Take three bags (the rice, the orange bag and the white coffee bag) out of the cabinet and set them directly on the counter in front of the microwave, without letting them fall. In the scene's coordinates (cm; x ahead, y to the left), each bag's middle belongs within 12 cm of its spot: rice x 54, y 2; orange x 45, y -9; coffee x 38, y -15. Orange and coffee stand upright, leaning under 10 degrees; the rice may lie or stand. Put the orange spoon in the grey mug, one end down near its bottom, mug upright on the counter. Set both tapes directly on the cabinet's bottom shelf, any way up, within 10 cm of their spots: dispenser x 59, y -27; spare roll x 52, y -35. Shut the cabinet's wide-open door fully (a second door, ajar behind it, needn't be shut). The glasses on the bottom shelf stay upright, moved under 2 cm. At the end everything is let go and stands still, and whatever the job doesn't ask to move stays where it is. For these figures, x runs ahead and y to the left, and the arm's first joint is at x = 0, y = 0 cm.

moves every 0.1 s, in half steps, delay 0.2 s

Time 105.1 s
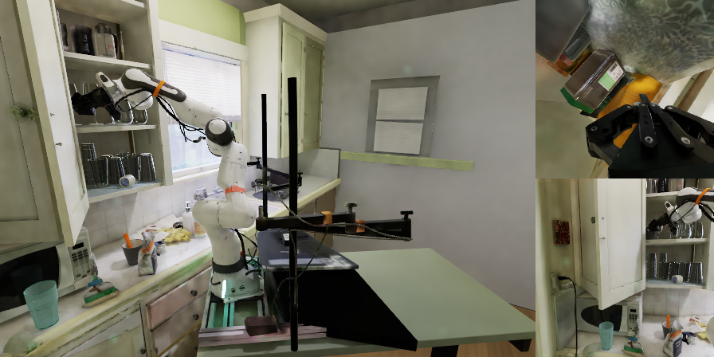C513 R295498524430541442568562461000e447525541

R511498504534478546500
R512498503534478546500
R512496503534478546500
R512496503534478546500
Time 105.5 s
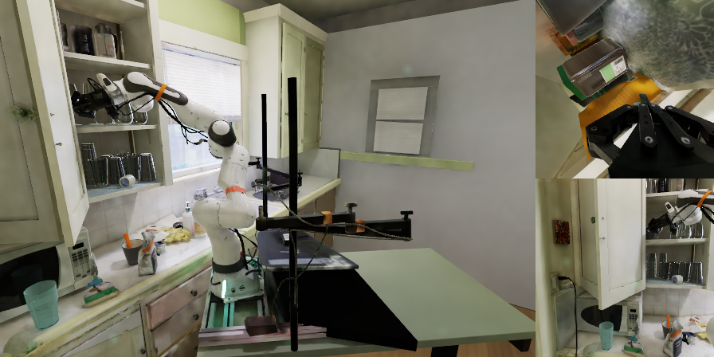C513 R296499523429539441558579482000e448527544

R512496503531478545500
R514496502531478545500
R510496498528480542500
R508494494524482540500
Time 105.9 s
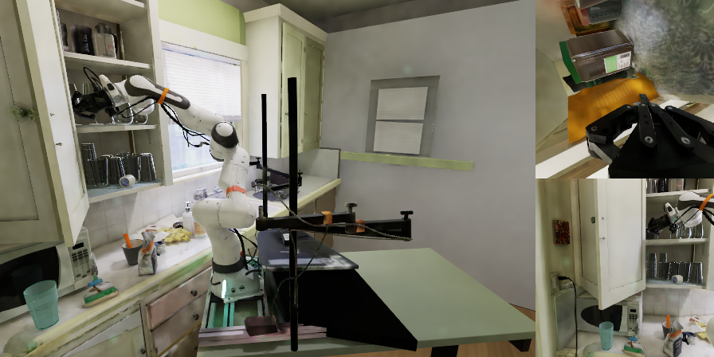C513 R296499523428537441543590504000e449530548

R504494489516488530500
R503494488506492524500
R503492492501496517500
R502492495499498513500e512510512
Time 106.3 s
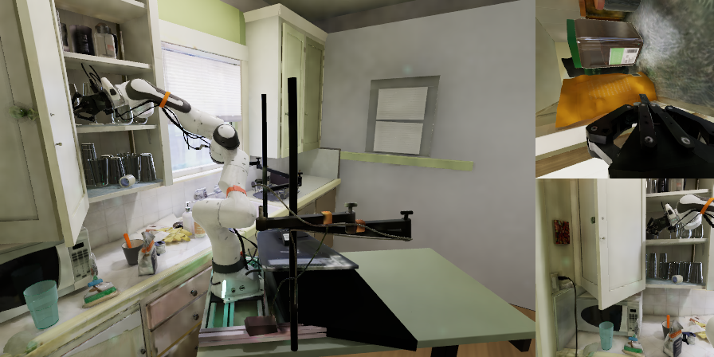C513 R296500521428535439530594519000e449533552

R503492497499500512500e511508510
R504492498496500511500
R501492497496500511500
R502490499496500511500
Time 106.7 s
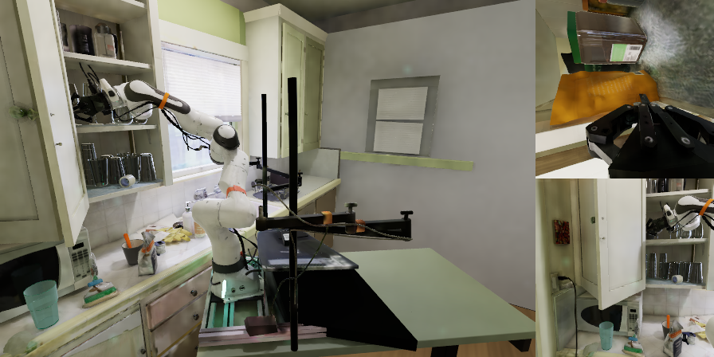C513 R295501519428534439527594520000e449534552

R502490499496500511500
R505490502495500509500
R506490504497500508500
R507490506497500508500
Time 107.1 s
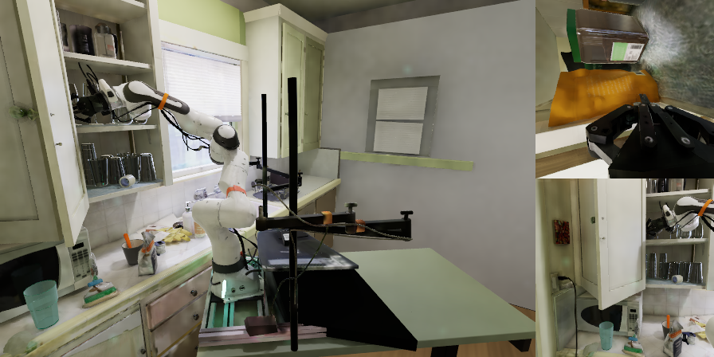C513 R295501518428533439526594520000e449534552

R507490506497500508500
R507490506497500508500
R507492506497500508500
R507494506498500505500
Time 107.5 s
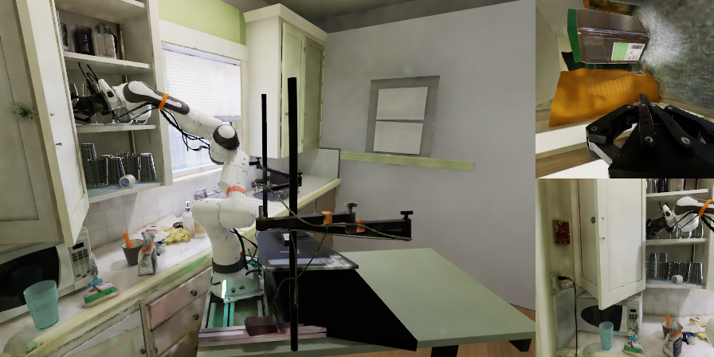C513 R295501518427532439525595520000e449534552

R507498506
R506500504
hold
hold
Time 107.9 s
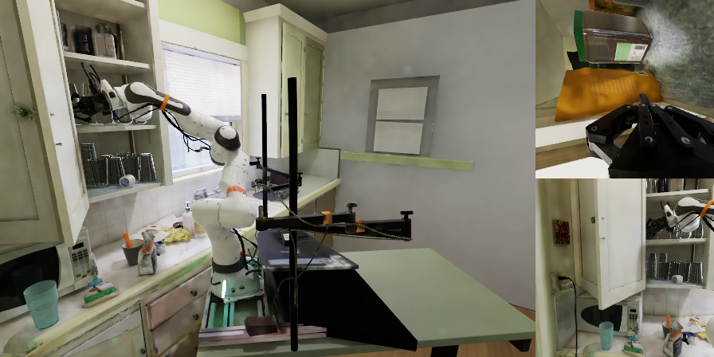C513 R295500518427529439522596519000e450535553

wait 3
R500498504
R502496510
R505492520
R509488529500498500500
R500478530498496501500
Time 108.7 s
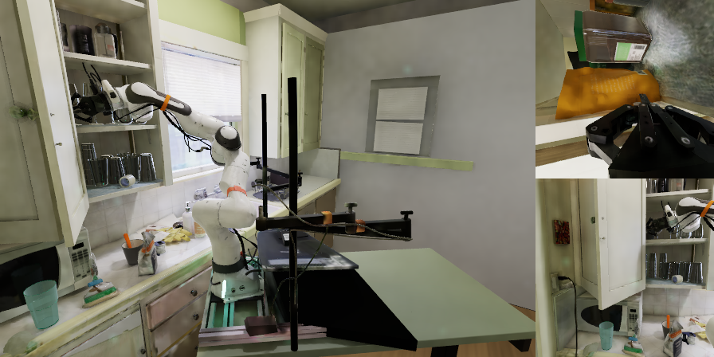C513 R296500519427529439522596519000e450535554

R493468529496494502500
R479460522494492505500
R466456517492490506500
R452452510493488508500
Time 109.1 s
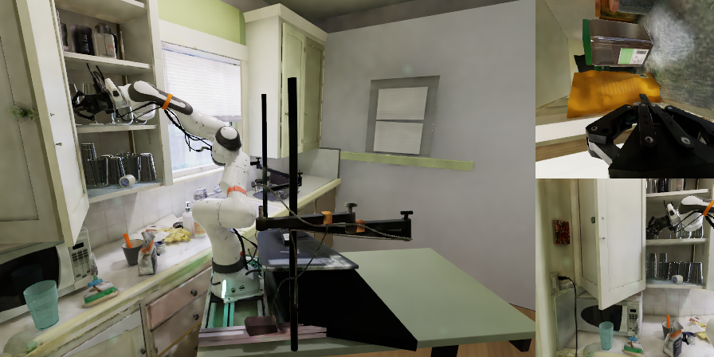C513 R297496523426527439520596518000e450535554

R446448507491488509500
R441448500492486506500
R441450496492486506500
R442456489494486505500
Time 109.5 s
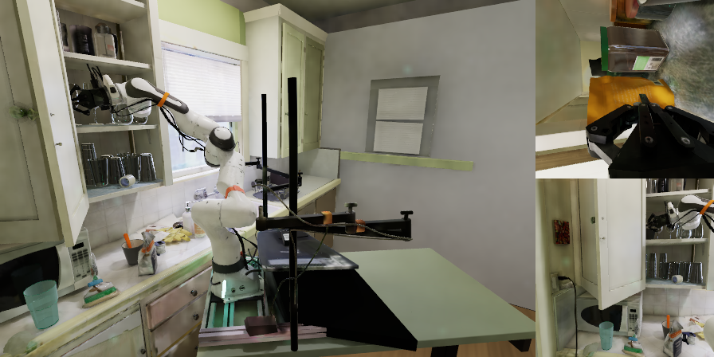C513 R291489524427520435515598514000e441537554

R443462481495488504500
R448470477496488502500
R450476476498490501500
R465486485502492499500
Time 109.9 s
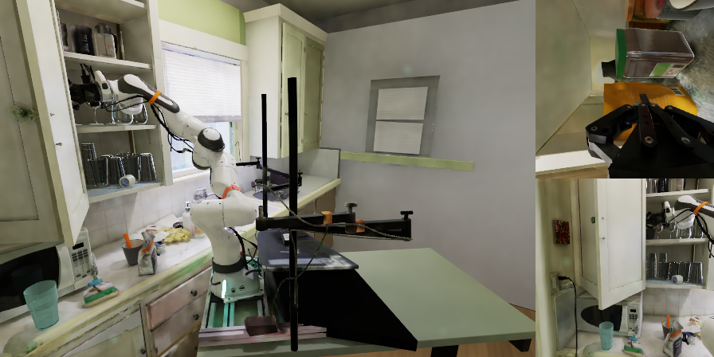C513 R283483521430514430510599510000e429538550

R468490488502494499500
R472494491503496497500
R475498494505496496500
R476500491505496496500
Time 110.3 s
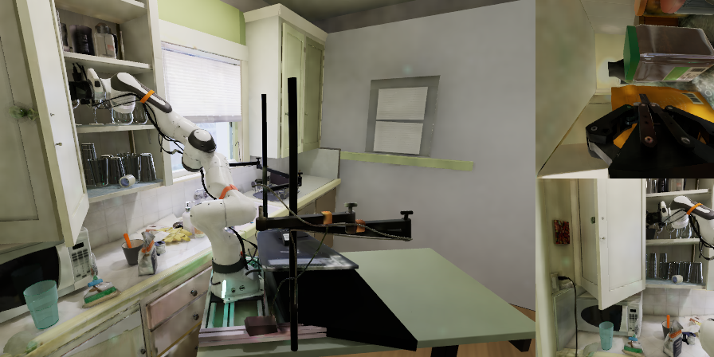C513 R278480517433511427508599508000e420539546

R477500493505498498500
R479502492507498497500
R480506494507500497500
R480506494506500495500
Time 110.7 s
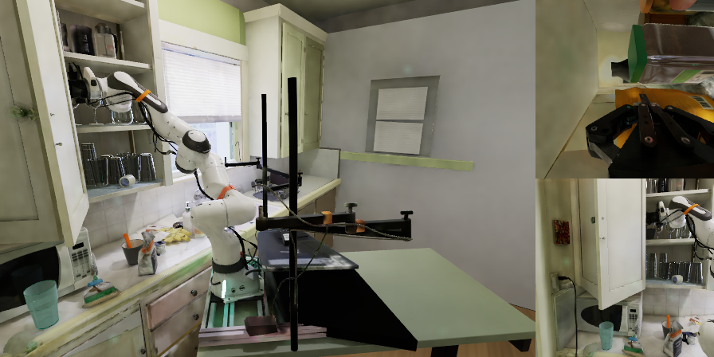C513 R276478515435510425507600507000e415540542

R480508494506500495500
R483510497508500494500
R487510499508502494500
R492512501508502494500
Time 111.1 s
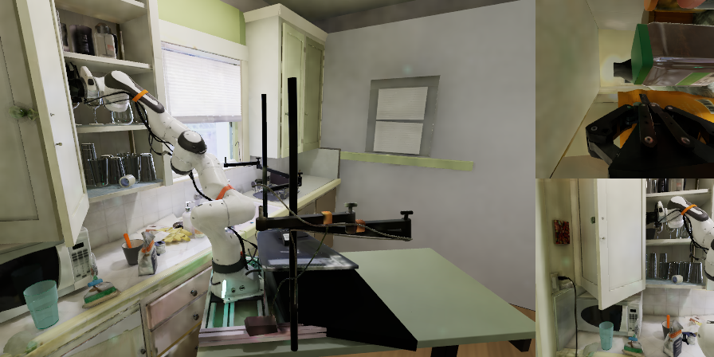C513 R274477513436509423506600506000e411541539

R495512502508504494500
R495512504508504494500
R495512504508504494500
R496510502506502495500
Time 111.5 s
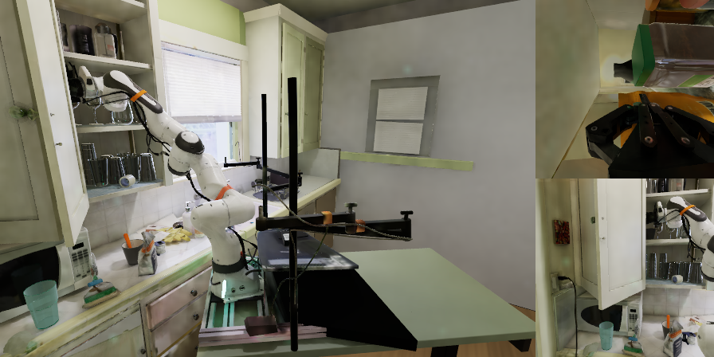C513 R273477513437509423506600507000e409541537

R497506499
hold
hold
hold
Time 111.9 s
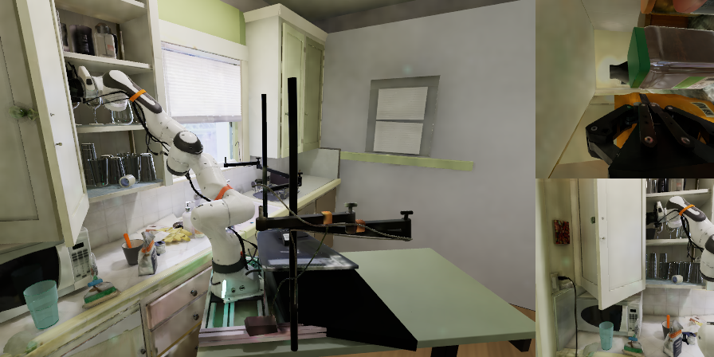C513 R272479514436513424508599510000e408541536

hold
hold
hold
R500498496
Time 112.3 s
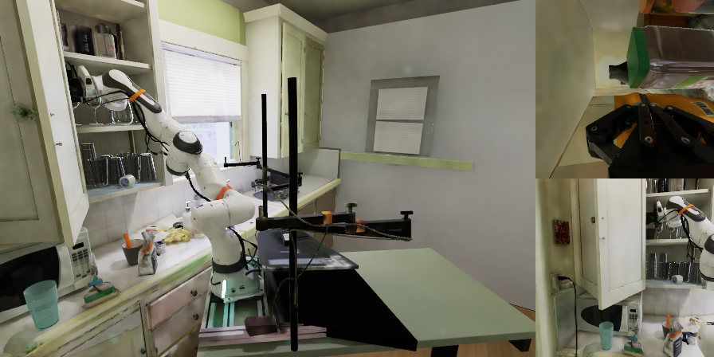C513 R272479513436513424509599510000e408541535

R499498494
R498498490
R496498486
R494496483
R491496480499500503500
R491496480
R489496481498500505500
R488496483
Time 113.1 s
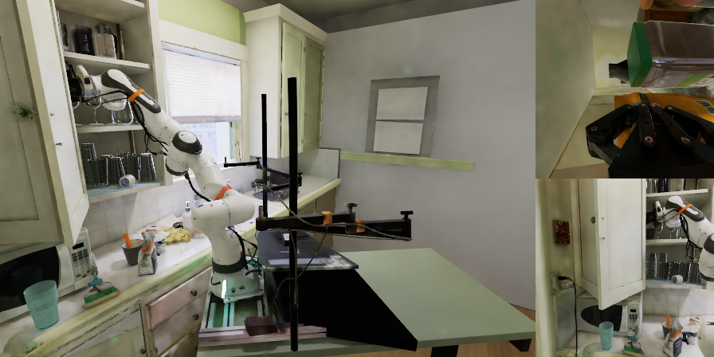C513 R272479511437514424510599510000e407541535

R488496483
R488496483
R489496485
R489498485
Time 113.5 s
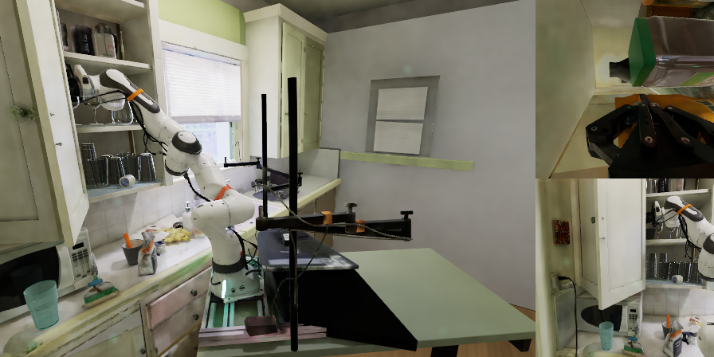C513 R271478509437513424510599509000e407541534

R490498487500500504500
R491498491
R490498493
R492498497
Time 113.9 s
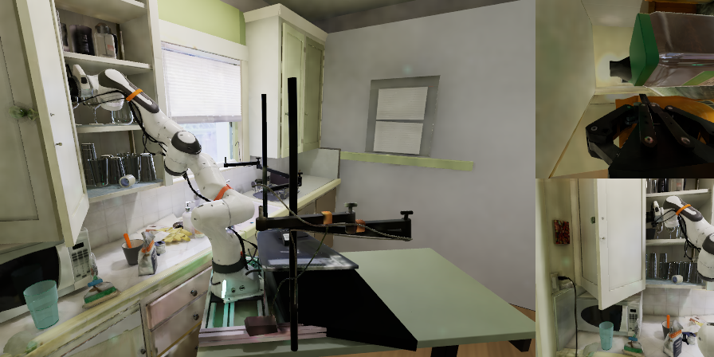C513 R271478508437513423510599509000e406541534

R492498501
R492498501
R492498501
R494498501
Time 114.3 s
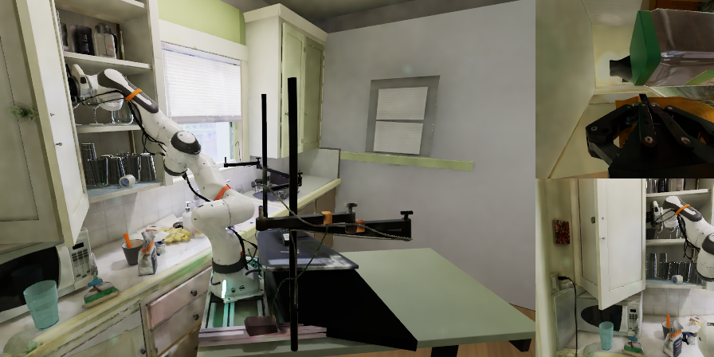C513 R271478507437513423510599509000e406541533

R496498502
hold
hold
hold
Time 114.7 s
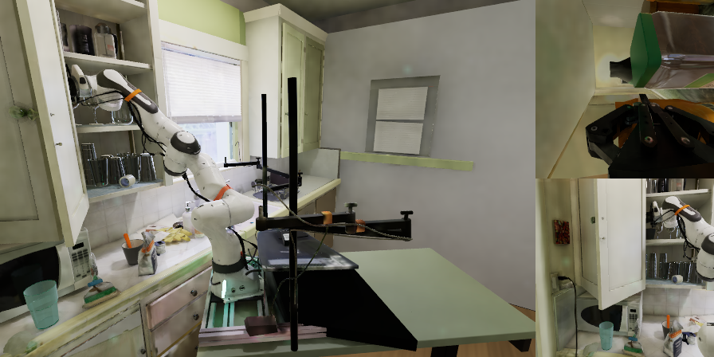C513 R270478507437513424509599509000e406541533

R505498506
R510500513
R520502526500502500500
R532506538501504497500
R546510549501504497500
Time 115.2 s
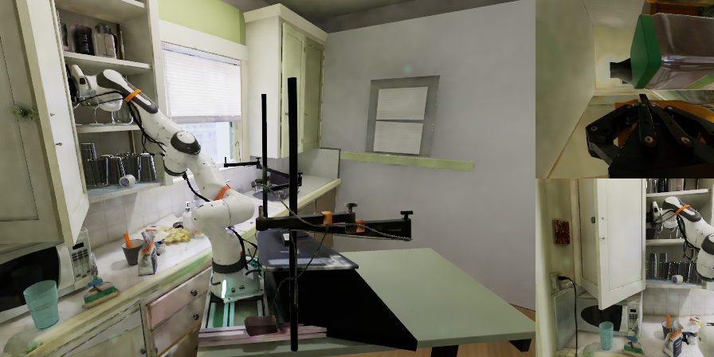C513 R270478508436512424508599510000e407541534

R553512555502506495500
R559518553502506495500
R561522547501506493500
R563532538503506492500
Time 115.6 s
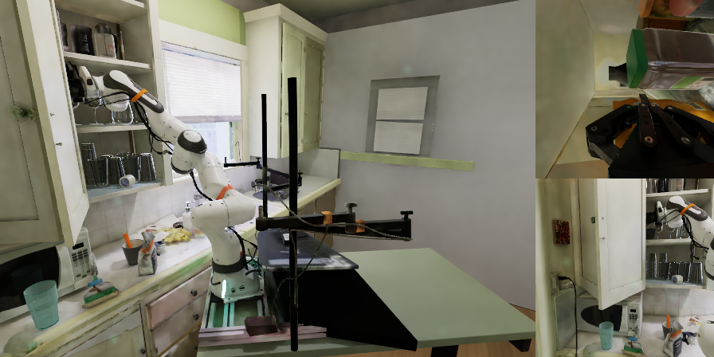C513 R273479516433514427508599511000e413540540

R564540530504508489500
R566554521505510487500
R568566515504512485500
R566570510503512483500
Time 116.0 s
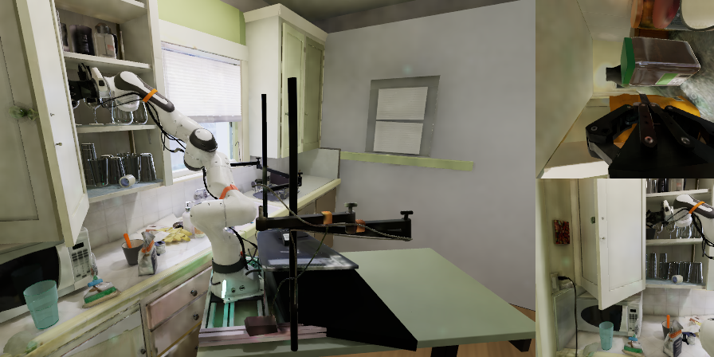C513 R281481524429516431509599513000e424538547

R564572506503512481500
R557566501501512482500
R551560497500510485500
R544556487500512485500
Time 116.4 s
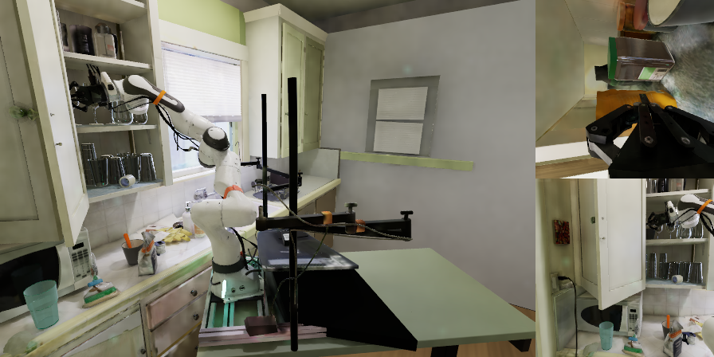C513 R289488527426522437514598517000e438536552

R539554480500512485500
R531542482499510487500
R522536477500508489500
R515530476498508490500
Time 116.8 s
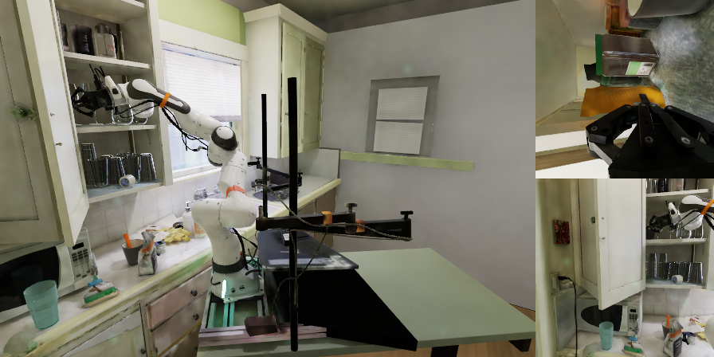C513 R293493527424525441518597518000e447535553

R510526474498506490500
R509522476498506490500
R510520478498506490500
R509518481498506490500
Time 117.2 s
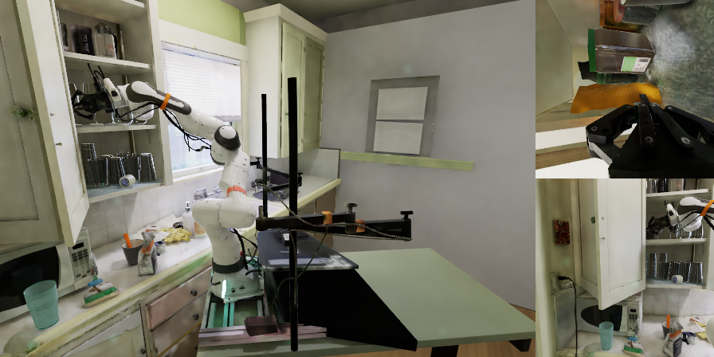C513 R294496524423526442519596518000e450534553

R510516483499506492500
R511516484499508492500
R510514489499506492500
R512514492498506490500
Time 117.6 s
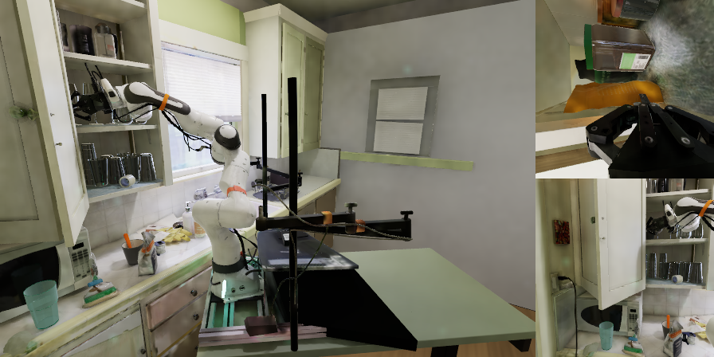C513 R293497521422527443520596518000e450533552

R512512497498504490500
R513510499497504493500
R513510499497504493500
R513510499497504493500
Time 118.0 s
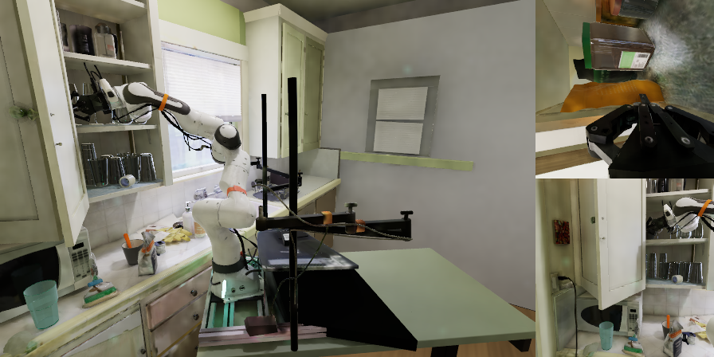C513 R293498520422527444521596518000e451533551

R511508500498504495500
R508506499
R504502498
hold
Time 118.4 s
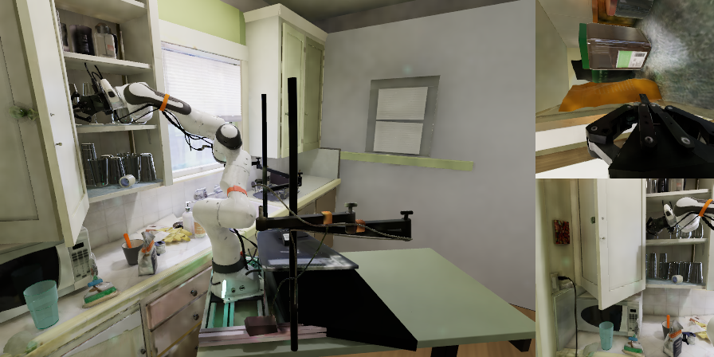C513 R295499520422529445523596517000e452532551

hold
hold
hold
hold
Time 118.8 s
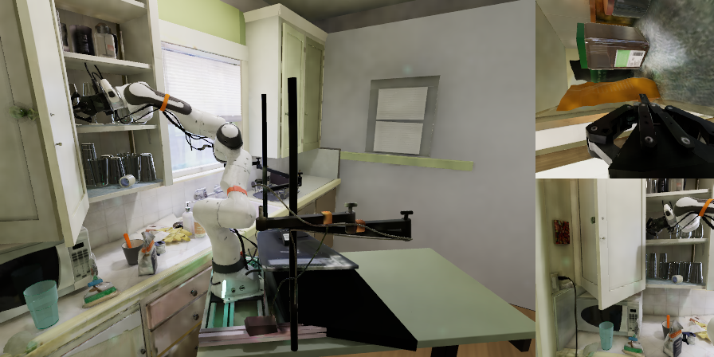C513 R295499520421529445524596517000e453532551

R497498499
R496500495
R492500493
R490500492
R486498489
R484498489
R481500493500502500500
R477500497499504498500
R472500502499510498500
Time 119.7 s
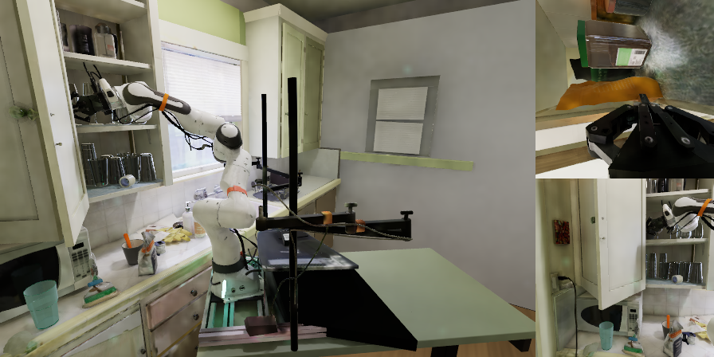C513 R294499518421529445524596517000e453531550

R469500505499514498500
R468500508500516500500
R469502509502518499500
R473506512502518499500
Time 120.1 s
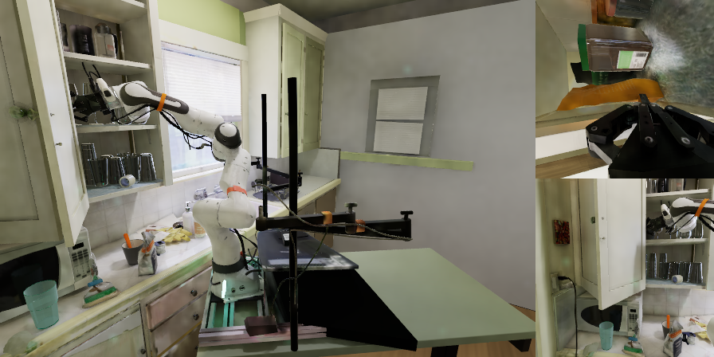C513 R292498518419529448524596515000e452530548

R475508513501518497500
R479508516501516497500
R479508516503516497500
R481508517504514498500
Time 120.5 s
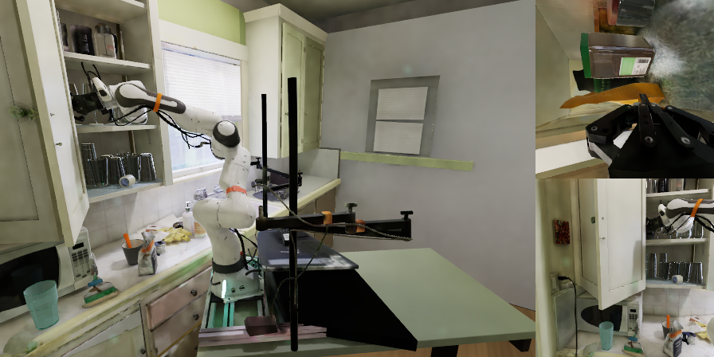C513 R289498518416528454525596513000e451528545

R482508514502512499500
R484508514502510499500
R484506514501510497500
R486506513501510497500
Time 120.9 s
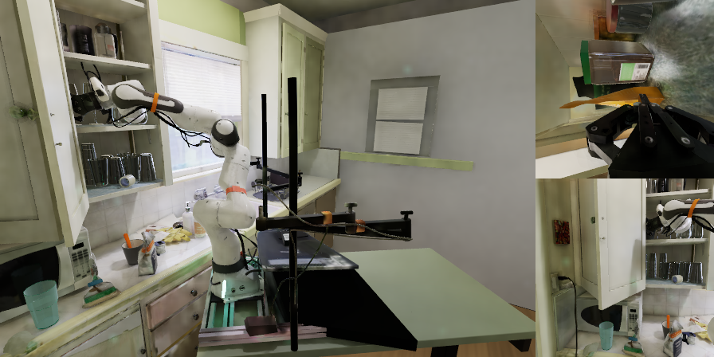C513 R287498519413528459526596512000e451526542

R486504513502510499500
R490502511502508499500
R492504510
R493504510
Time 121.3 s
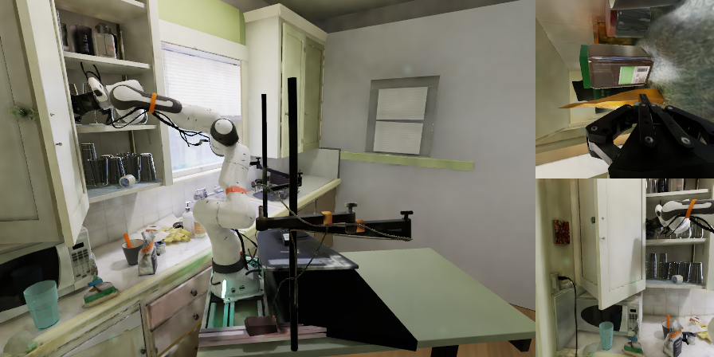C513 R285498520412529462527596511000e451525541

R495504509
R497502508
R498500505
hold
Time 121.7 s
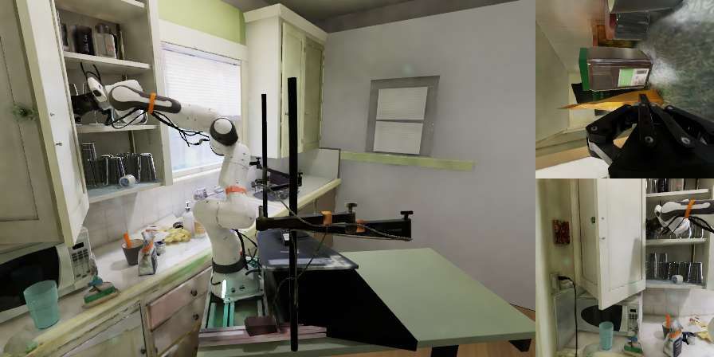C513 R285499520411529464527596511000e451524540

hold
hold
hold
R508492503500500500528
R516488506500500500528
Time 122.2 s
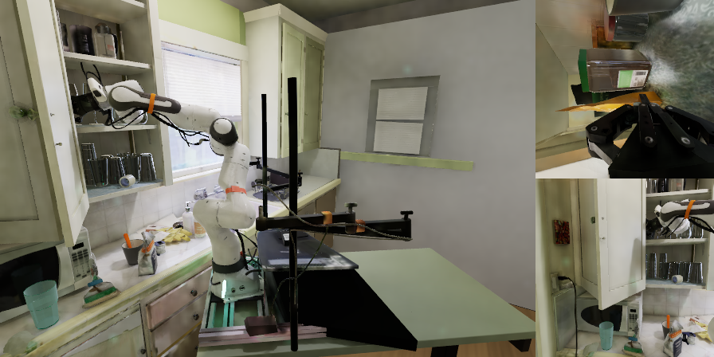C513 R285499521411529464527596511000e451524540

R527480512495500498524
R539474513492500497515
R541474512481500493506
R540478511475500489500
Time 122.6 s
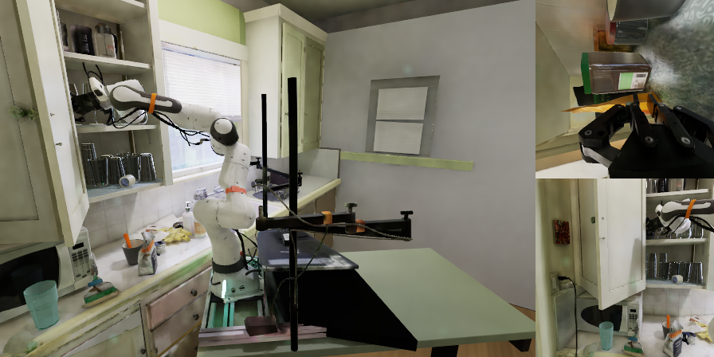C513 R286498523411529466527596510025e452524540

R536482508466500487500
R536482506460500485500
R536480508453502484500
R536478508451502483500
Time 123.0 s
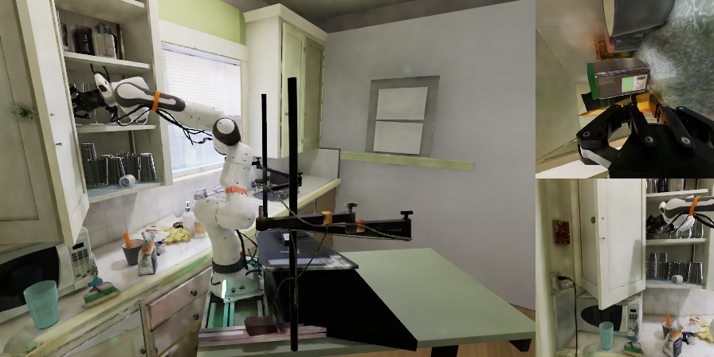C513 R289495527410529467531595497028e454523539

R537476510449502483500
R536476508448502482500
R535474504448502482500
R531474501447500480500
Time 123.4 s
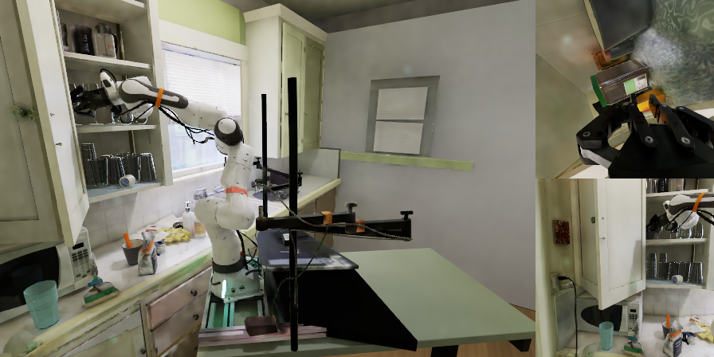C513 R292493531410528466538589473028e456523539

R527472497447498480500
R524472494447496480500
R516472491449494479500
R509474491449494479500
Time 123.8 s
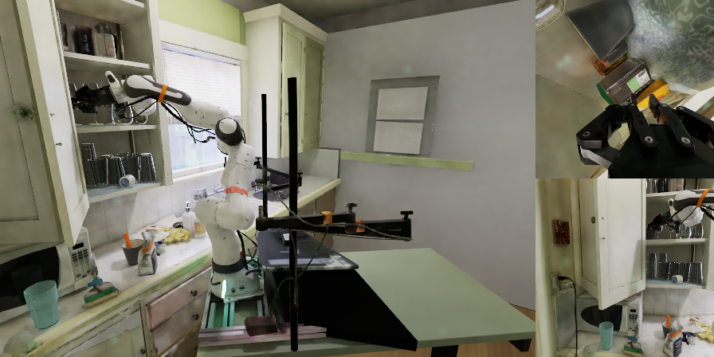C513 R295490533411527462544575450028e457523539

R499472487449492479500
R494470481449490479500
R487468475451486478500
R484464470451484478500
